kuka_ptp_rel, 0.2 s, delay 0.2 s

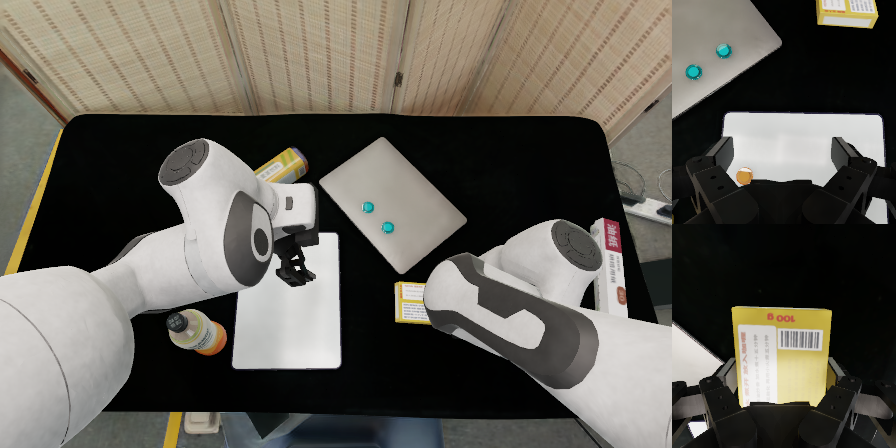R joints 31 -8 -30 -162 24 153 24, 365 -206 95, 0 25 -97, -100 -3 -1, 72. L joints -17 -4 -3 -145 -35 145 50, 435 50 170, 2 -36 -93, -100 -6 0, 85. Camera 183 -19 852, 41 3 -91, 3 -100 -2

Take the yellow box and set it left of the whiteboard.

R: PTP_REL {A1 2.00, A2 2.42, A3 1.46, A4 2.85, A5 4.83, A6 -0.88, A7 -0.87}
R: GRIP(32.3)
L: GRIP(84.8)
